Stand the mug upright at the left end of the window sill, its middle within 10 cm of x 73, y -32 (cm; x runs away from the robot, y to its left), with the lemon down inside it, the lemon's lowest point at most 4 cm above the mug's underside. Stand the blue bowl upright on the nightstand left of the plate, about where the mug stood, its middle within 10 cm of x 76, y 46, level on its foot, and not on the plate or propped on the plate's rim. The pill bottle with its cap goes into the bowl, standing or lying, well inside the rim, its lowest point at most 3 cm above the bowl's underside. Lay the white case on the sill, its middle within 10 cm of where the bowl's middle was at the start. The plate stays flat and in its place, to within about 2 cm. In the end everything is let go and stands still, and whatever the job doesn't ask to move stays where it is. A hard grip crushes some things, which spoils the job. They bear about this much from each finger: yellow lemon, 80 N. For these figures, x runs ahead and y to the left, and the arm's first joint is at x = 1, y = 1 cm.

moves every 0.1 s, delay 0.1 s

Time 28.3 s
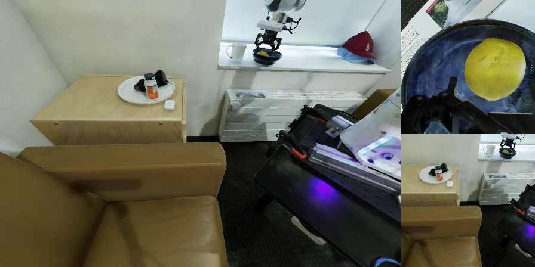C547 R606578499499600500424500565088e623463391

R503500501
R503499500
R502500500
hold
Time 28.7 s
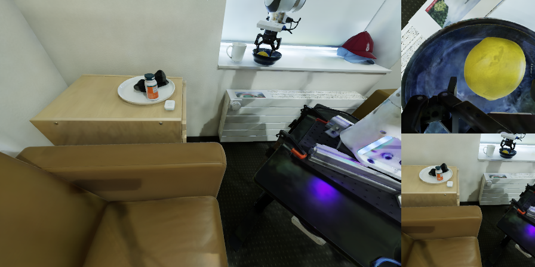C547 R607578499500600500424500566088e623463391

hold
hold
R500500500500499500460
R500500500500499500460
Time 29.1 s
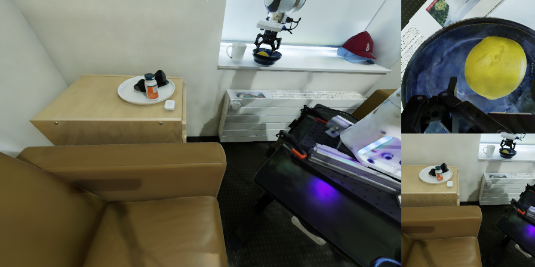C547 R607578499501600500424500566084e623463391

R500500500500499501460
R500500500500499501460
R500500500500499501460
R500500499499499501460
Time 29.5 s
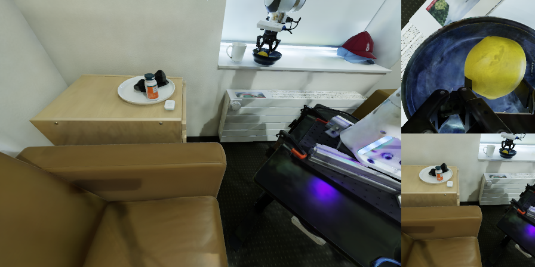C547 R607578499501600500424500565053e623463391

R500501499499499501460
R500501499499499501460
R500501499499499501460
hold
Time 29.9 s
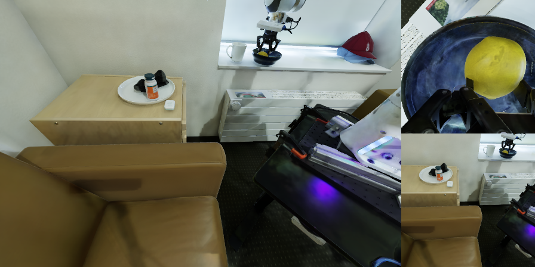C547 R607578499501600500424500565053e623463391

hold
hold
hold
R500492498
